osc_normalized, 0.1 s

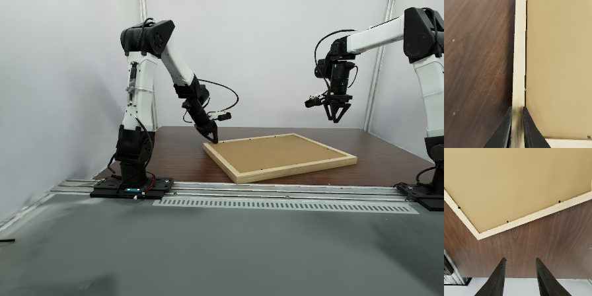R 337 -234 133, 0 0 -100, 100 4 0, 44. L 355 216 34, 21 -46 -86, -91 -42 1, 18. Camera -560 130 303, 95 6 -31, 6 -100 0

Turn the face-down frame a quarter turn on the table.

[0.000, 0.000, 0.000, 0.000, 0.000, 0.000, 0.08, -0.024, 0.005, 0.000, 0.001, 0.001, 0.028, 0.90]
